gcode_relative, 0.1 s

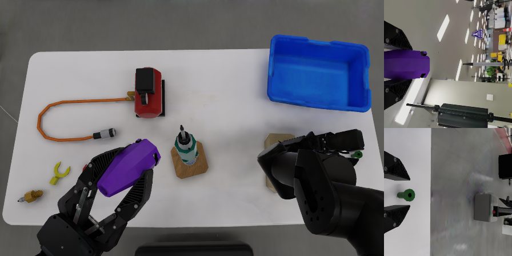R 444 -480 53, 1 -87 -50, -100 -2 0, 40. L 353 84 483, 75 -61 26, 64 77 0, 44. Camera 302 -1 849, 27 1 -96, 0 -100 -1

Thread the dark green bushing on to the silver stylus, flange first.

T1 G91 G1 X-2.6 Y-4.5 Z-3.3 A0.1 B0.0 C-0.3 S40.6
T2 G91 G1 X0.0 Y0.0 Z0.0 A0.0 B0.0 C0.0 S33.0
